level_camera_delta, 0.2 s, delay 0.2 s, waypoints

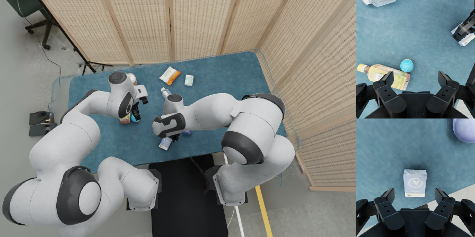R -72 1047 270, -17 93 -34, 90 0 -44, 76. L -233 921 390, 0 100 0, 37 0 -93, 85. Camera 1114, 0 94 35, 100 0 0

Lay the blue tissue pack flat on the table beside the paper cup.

R497519494499501499500 L500500500500500501499
